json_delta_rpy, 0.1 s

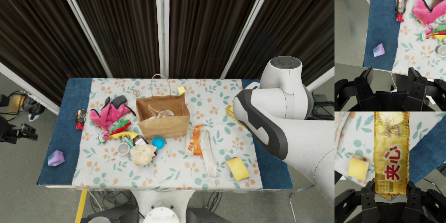R 442 -391 205, -20 -19 -96, 69 -73 0, 46. L 324 457 321, 0 0 -100, 20 -98 -1, 61. Camera 189 -44 900, 40 4 -92, 5 -100 -2

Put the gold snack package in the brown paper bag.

{"right": {"position": {"x": 1.3, "y": 8.4, "z": 22.1}, "rotation": {"roll": -2.2, "pitch": 2.1, "yaw": 2.3}, "grip": 0.08}}
